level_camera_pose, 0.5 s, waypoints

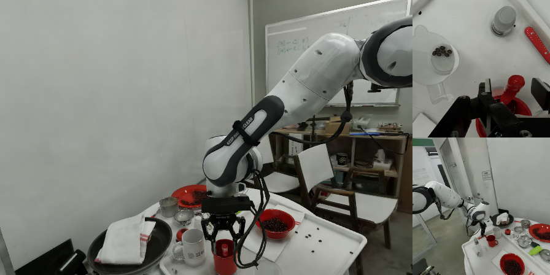R 23 494 577, 0 96 -26, -100 0 2, 50. Camera 628, -2 24 97, 100 7 0
R506623394500596474400500502050

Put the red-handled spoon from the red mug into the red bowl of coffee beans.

R506623394499597474400500504000
